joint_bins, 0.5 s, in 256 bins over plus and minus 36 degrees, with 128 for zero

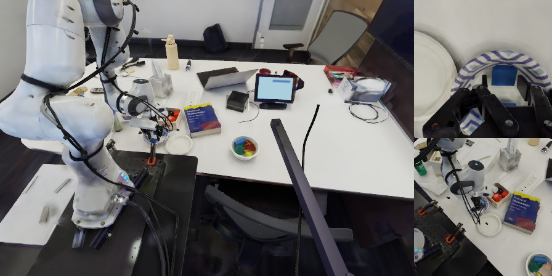R joints 2 44 -2 -140 24 178 -16, 379 -34 30, -13 0 -99, 14 99 -2, 49. Camera -322 -387 850, 66 5 -75, 8 -100 0

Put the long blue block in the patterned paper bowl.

142 93 110 111 128 107 135 233
